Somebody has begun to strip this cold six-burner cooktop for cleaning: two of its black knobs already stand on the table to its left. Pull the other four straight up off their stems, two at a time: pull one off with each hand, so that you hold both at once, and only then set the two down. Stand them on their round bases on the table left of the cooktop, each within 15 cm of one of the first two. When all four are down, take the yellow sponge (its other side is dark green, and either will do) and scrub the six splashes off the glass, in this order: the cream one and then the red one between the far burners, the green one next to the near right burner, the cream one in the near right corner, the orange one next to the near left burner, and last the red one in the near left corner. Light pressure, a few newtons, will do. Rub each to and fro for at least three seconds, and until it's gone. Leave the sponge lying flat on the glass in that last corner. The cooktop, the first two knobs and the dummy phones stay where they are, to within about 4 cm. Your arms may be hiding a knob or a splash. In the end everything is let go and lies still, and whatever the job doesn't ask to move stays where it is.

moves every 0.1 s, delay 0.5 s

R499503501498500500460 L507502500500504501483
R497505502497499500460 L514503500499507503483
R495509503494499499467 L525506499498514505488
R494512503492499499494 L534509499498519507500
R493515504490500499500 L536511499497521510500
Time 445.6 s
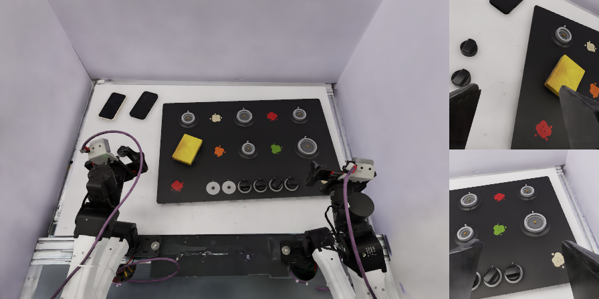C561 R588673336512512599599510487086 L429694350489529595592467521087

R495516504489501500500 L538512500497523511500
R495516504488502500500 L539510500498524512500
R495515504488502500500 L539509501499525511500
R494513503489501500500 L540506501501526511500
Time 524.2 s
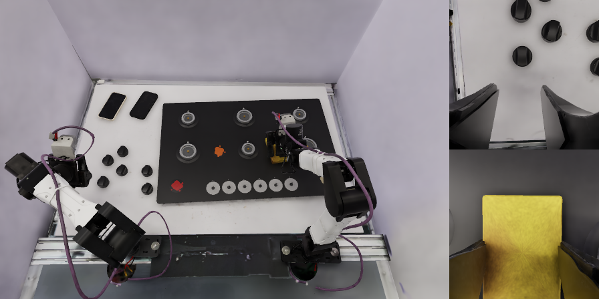C561 R567739390490571570599500514070 L390707343500571570600500499046

R498504495
R498504495
R498503495
R498503495
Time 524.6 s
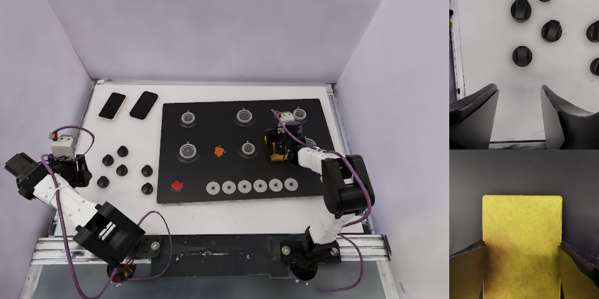C561 R567739392490571570599500514070 L390707343500571570600500499046

R498503495
R498503495
R498484495499500500490
R499464497500500500490
R503443496502501501490
R506423495505501501490
R504428501509501502490
R513440499511502502490
R522461491510503502490
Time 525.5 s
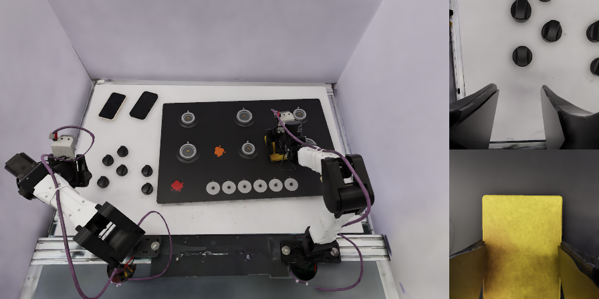C561 R567739392490572569599500514070 L390707343500571570600500499046

R532475482508504502490
R523478485508503502490
R521478486509501501490
R520479487510500501490
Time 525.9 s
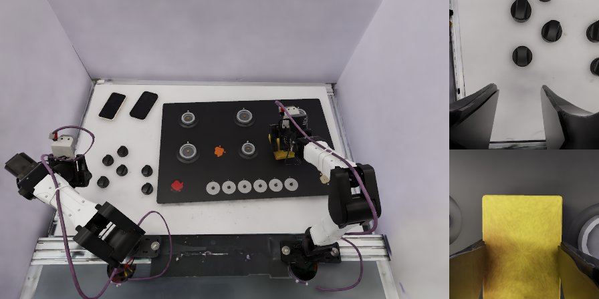C561 R569729389492576565599500513070 L390707343500571570600500499046

R527482482510501501490
R523480488511502501490
R522480490511501501490
R521481490511500500490
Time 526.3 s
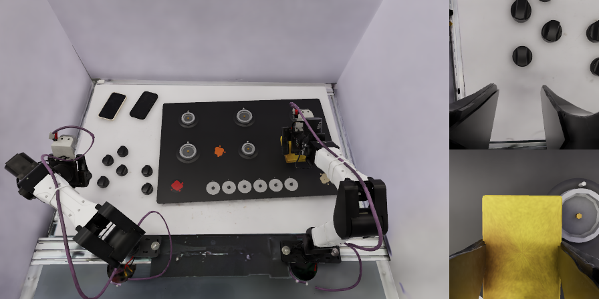C561 R579726383496576565600500506070 L390707343500571570600500499046

R527484484511501500490
R522482489511500500490
R521482490511499499490
R522483490511499499490
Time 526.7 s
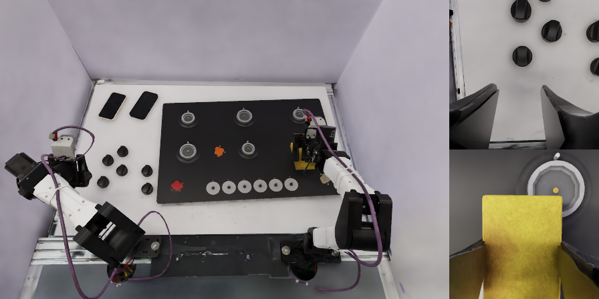C561 R589726375500576565600500500070 L390707343500571570600500499046

R528487485510500499490
R522485489510500499490
R516493491509498498490
R512503492508497499490
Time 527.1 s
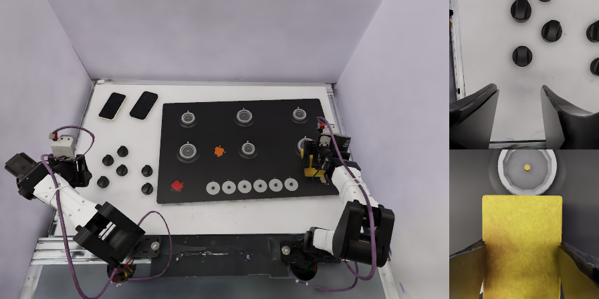C561 R598727369502576565600501495070 L390707343500571570600500499046

R512508491508497499490
R511514497508498498490
R504518507509496497490
R499516513510495497490
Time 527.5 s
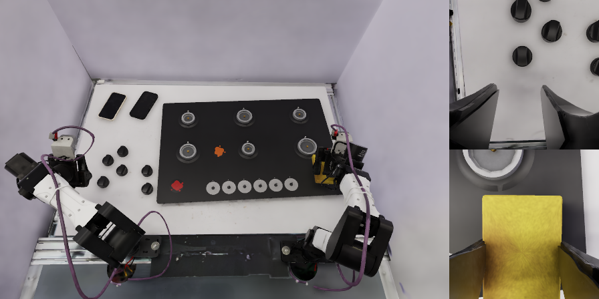C561 R607728362505575566599502490070 L390707343500571570600500499046

R498503528511496496490
R496498535509497497490
R495495543507498498490
R494493538506499499490
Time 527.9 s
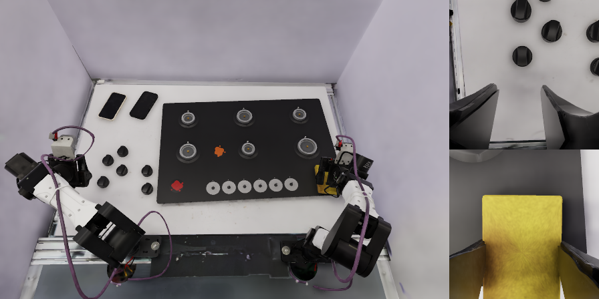C561 R611736354504578563599505488070 L390707343500571570600500499046

R495497510503501501490
R496501481501502502490
R496503463499502502490
R495504462498502502490
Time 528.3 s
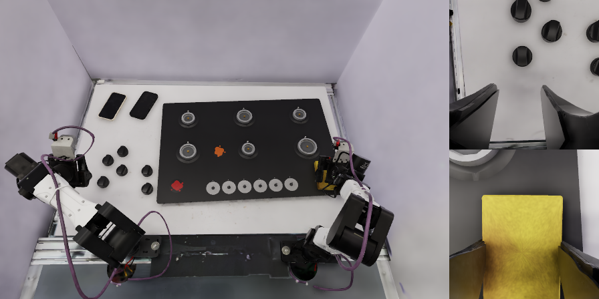C561 R612738362504572569600501492070 L390707343500571570600500499046

R494508457496501503490
R492510455495499503490
R492512448494499503490
R491513454493499503490
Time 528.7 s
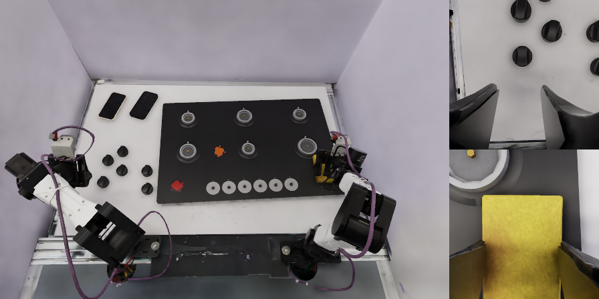C561 R612738366504570571600501493070 L390707343500571570600500499046

R487510482495498503490
R486507509497496502490
R486503528499497502490
R488500529
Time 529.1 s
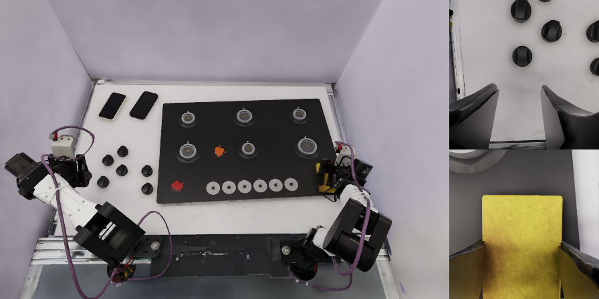C561 R613738357506570571600501490069 L390707343500571570600500499046

R491498532502500501490
R492497533502502501490
R493494541504501501490
R494494536504501501490
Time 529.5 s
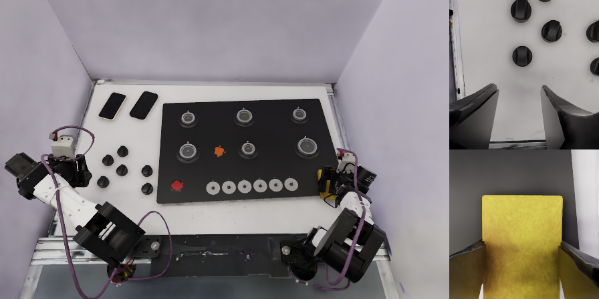C561 R614738352506571570600500491070 L390707343500571570600500499046

R496497508502503502490
R497500481501503502490
R497503463499503502490
R496503462498503502490
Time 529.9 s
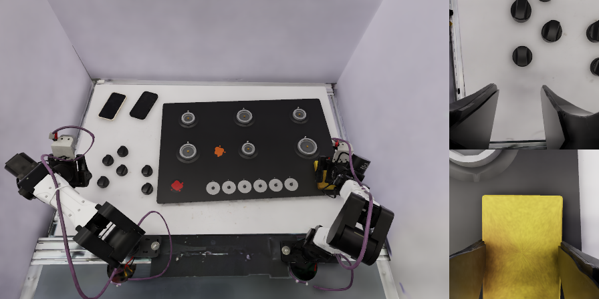C561 R612738362504571570600500494070 L390707343500571570600500499046

R495507457496501502490
R493509456495500503490
R492512448495499503490
R490512454494499504490
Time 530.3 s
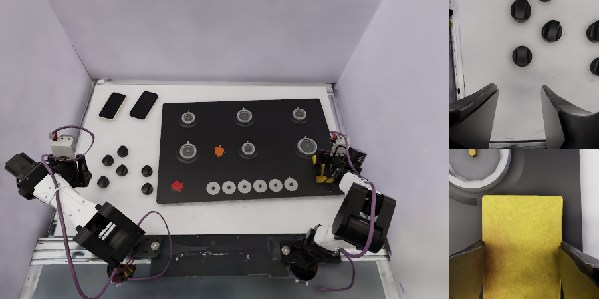C561 R612738367503571570600501495070 L390707343500571570600500499046

R487509483496498503490
R485506510497497503490
R486503529499497502490
R488499529501498502490
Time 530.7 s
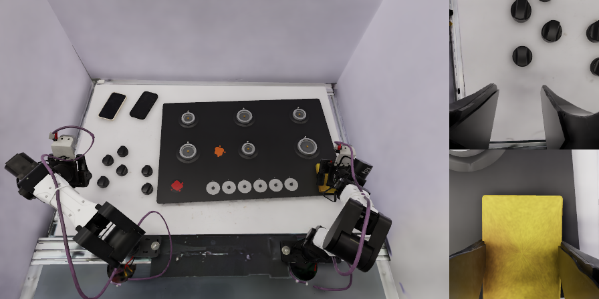C561 R613738357506571570600501491070 L390707343500571570600500499046

R492498532502500502490
R493497533503502502490
R493494542504501501490
R493493537504501501490
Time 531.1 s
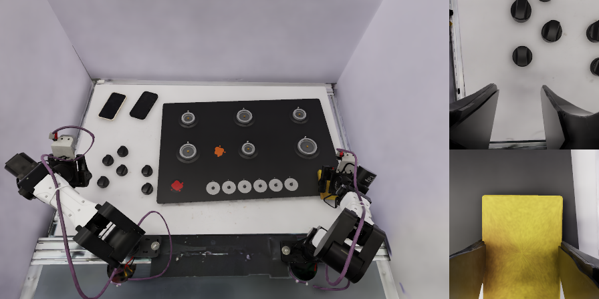C561 R614738350507571570599500490070 L390707343500571570600500499046

R495497508502502501490
R496500481500503502490
R497503463499503502490
R496503462498503502490
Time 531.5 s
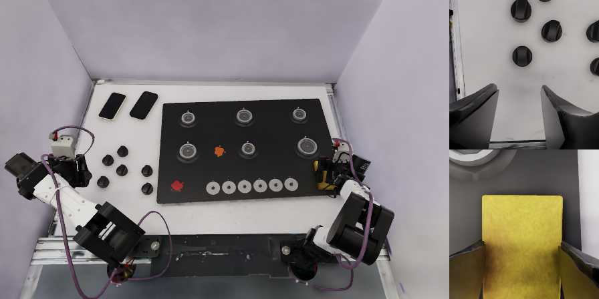C561 R613738360504571570600500494070 L390707343500571570600500499046

R495507457496502503490
R492509455495500503490
R492511450495499503490
R490512454494499504490
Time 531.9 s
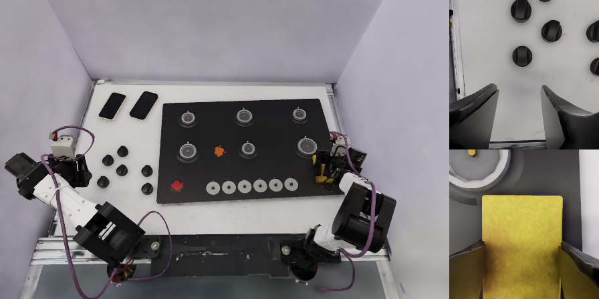C561 R612738367503571570600500495070 L390707343500571570600500499046

R488510478495498504490
R485508497496497503490
R486507508498497503490
R487504512499498502490
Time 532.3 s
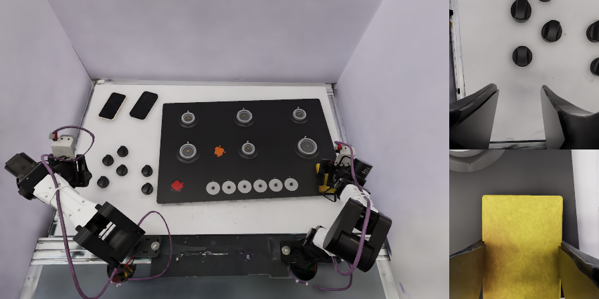C561 R613738357506571570600501490070 L390707343500571570600500499046

R489503511
R491501510
R491502508
R492502508500501503490
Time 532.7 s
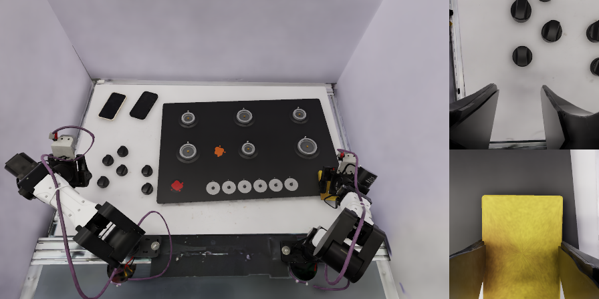C561 R614739350507572569599501490070 L390707343500571570600500499046

R492501508
R492500508
R492500507
R493500505
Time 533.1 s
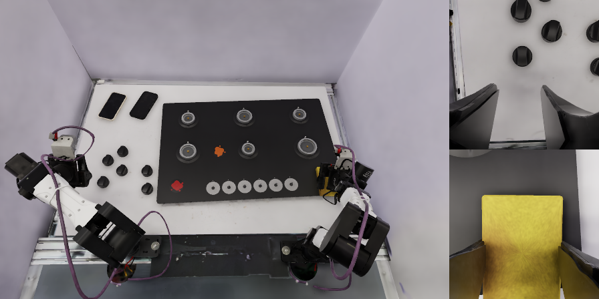C561 R613739354505572569600500492070 L390707343500571570600500499046

R493500502
R493500501
R493500501
R493500501
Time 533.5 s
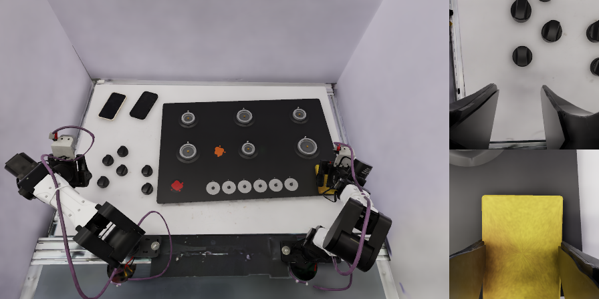C561 R613739357505572569600501492070 L390707343500571570600500499046

R493500501
R493499501
R493499501
R496496499500500501490
R500493497500500500490
R499494497500500500517
R498494497500500500517
R498494498501500500516
R499493500
R500493500
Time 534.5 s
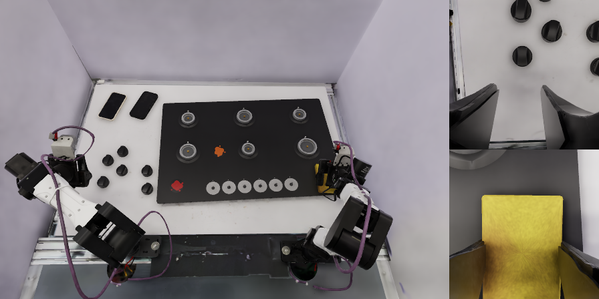C561 R613739357505572569600501492070 L390707343500571570600500499046

R500493500
R500493500
R500491502505500499500
R501488504508500498500
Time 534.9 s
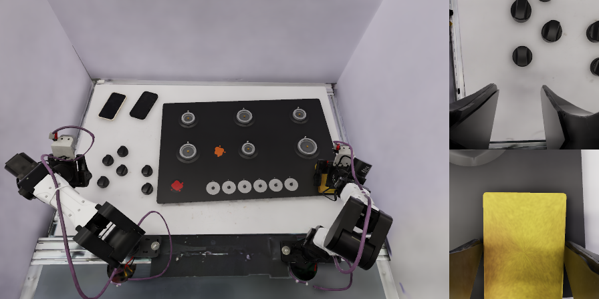C561 R612739357504573568600502492085 L390707343500571570600500499046

R502489505508500498500
R501492506507500499500
R500494508506499499500
R500494508506499499500
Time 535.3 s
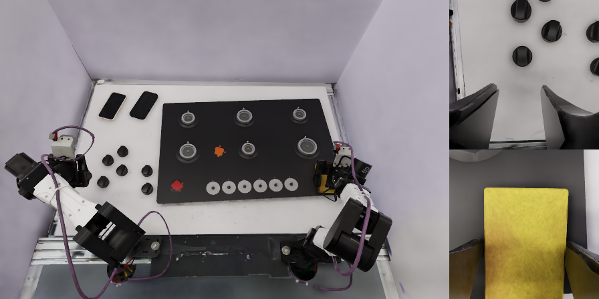C561 R612739355503574567600502492085 L390707343500571570600500499046

R500494508506499499500
R500494509506499499500
R500493509506499499500
R500493509505499499500
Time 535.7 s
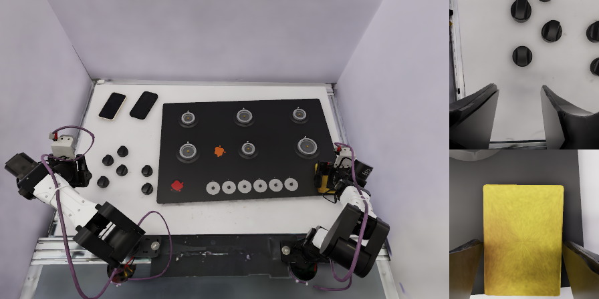C561 R612738354505573568600501491085 L390707343500571570600500499046

R500495506504499500500
R500497504
hold
hold
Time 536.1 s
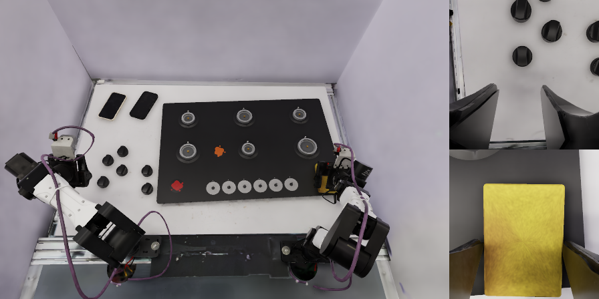C561 R612738354505572569600501491085 L390707343500571570600500499046

R500501499
R500502498
R500502498
R500502498
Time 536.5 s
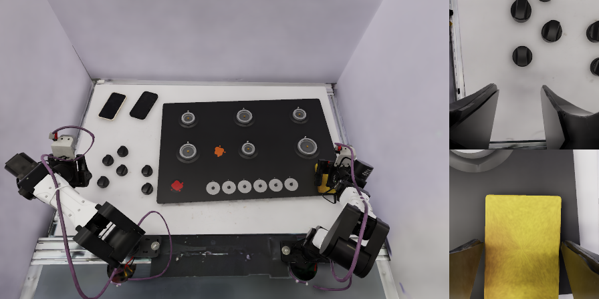C561 R612736357505569573600501492085 L390707343500571570600500499046

R500502498
R500501498
R500501498
R500501498
R499501499
R499501499
hold
R499501499499500500460
R500501500499500500460
R500500500500500499460
R500500500500500499460
R500500500500500499460
R501500500500500499460
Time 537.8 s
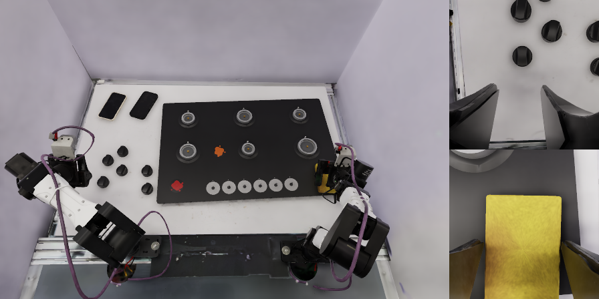C561 R612736357505569572600501492081 L390707343500571570600500499046

R501481500
R500462500
R487457505500498499490
R476458512501497499490
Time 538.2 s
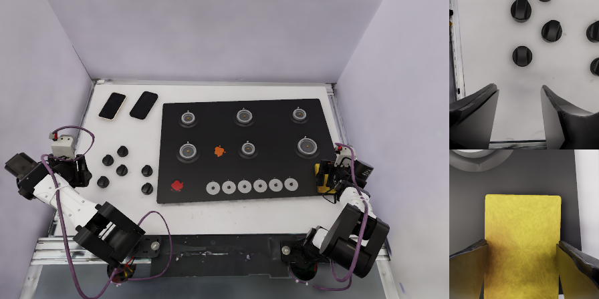C561 R612736356505569572600502492069 L390707343500571570600500499046

R466472512500496500490
R460488510497496502490
R463491512499498501490
R462488517501498500490
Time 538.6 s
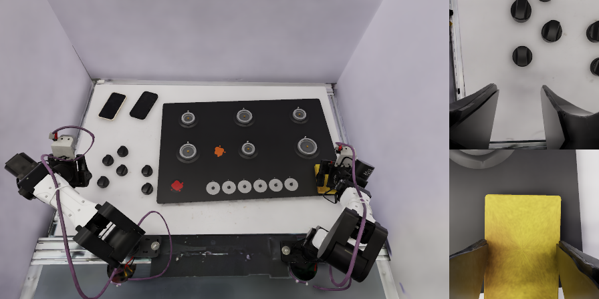C561 R612735355504570571600502492069 L390707343500571570600500499046

R476487516503501499490
R477486519504501499490
R475485522505501499490
R467485525505500499490
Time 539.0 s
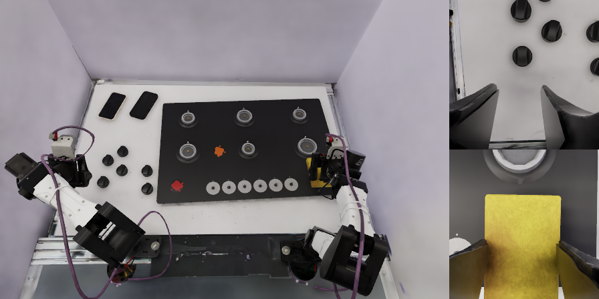C561 R600726359498570571600502501069 L390707343500571570600500499046

R473484524506500499490
R474483526507501500490
R473482528507501500490
R464482531507499500490
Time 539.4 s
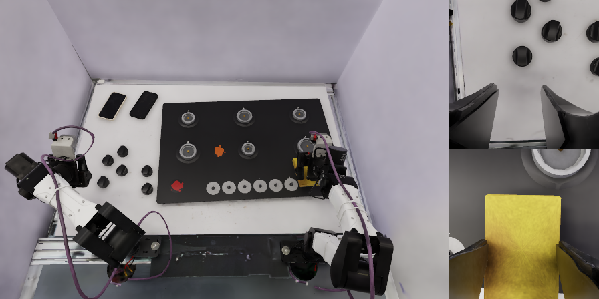C561 R590727360494572569600502507069 L390707343500571570600500499046

R470482528508499500490
R470482528508500501490
R469483528508501501490
R460483530508499501490
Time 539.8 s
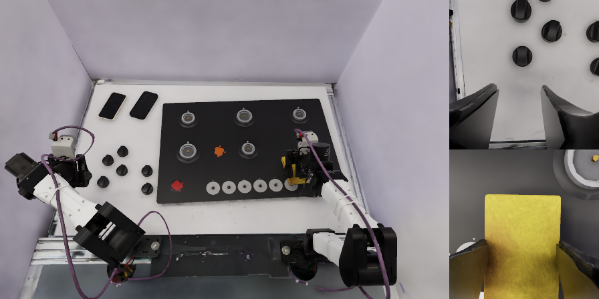C561 R579727362491574567599502512069 L390707343500571570600500499046

R467483527508499501490
R468482527508500502490
R466482528508500502490
R457483531508499502490
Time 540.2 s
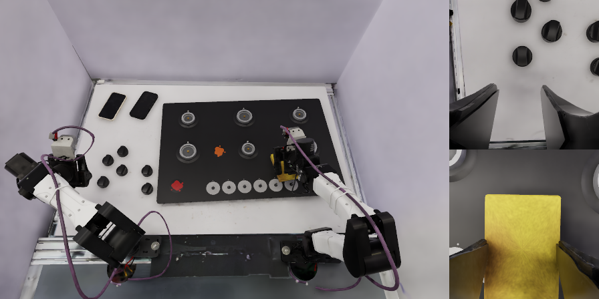C561 R568727366488574566599501517069 L390707343500571570600500499046

R464484527507499502490
R465484526507499502490
R464483527507499502490
R455484529507498502490
